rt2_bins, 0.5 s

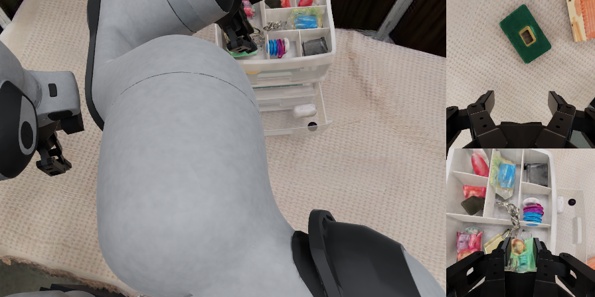R 562 38 224, 15 -40 -90, -94 -35 0, 30. L 310 326 151, 0 0 -100, -88 -47 0, 71. Camera 131 -15 843, 33 7 -94, 22 -98 0

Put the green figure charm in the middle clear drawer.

0 128 128 121 128 128 128 165 128 128 128 128 128 128 45
